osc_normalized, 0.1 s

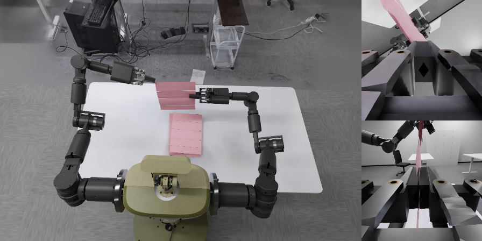R 533 -98 394, -1 100 -2, 100 1 -2, 1. L 548 114 493, -5 -96 -26, 86 -17 49, 0. Camera -142 -41 1379, 46 0 -89, 4 -100 2

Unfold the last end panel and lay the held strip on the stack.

[0.000, 0.000, 0.000, 0.000, 0.000, 0.000, 1.00, -0.002, -0.003, 0.006, -0.003, -0.110, -0.010, 1.00]
